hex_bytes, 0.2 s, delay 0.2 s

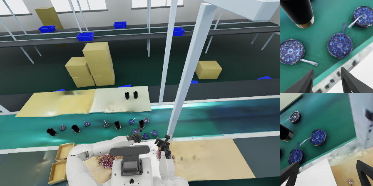R 169 1188 498, -4 62 78, 87 41 -28, 89. L -46 1218 556, 33 79 52, 85 0 -53, 42. Camera 1291, -3 71 70, 100 4 0

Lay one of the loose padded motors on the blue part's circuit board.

8008008008008008000347A38DF7A67EE8137F0A58
